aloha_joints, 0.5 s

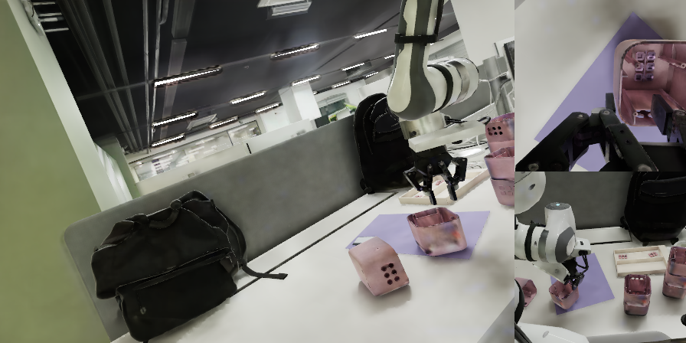R joints -7 1 9 -158 10 159 25, 389 13 121, -1 6 -100, 55 83 4, 36. Camera -83 600 399, 95 -30 -7, -31 -88 -36
[-0.128, 0.012, 0.161, -2.756, 0.180, 2.773, 0.443, 0.43]

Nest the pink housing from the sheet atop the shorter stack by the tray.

[-0.126, 0.000, 0.162, -2.800, 0.142, 2.834, 0.465, 0.43]
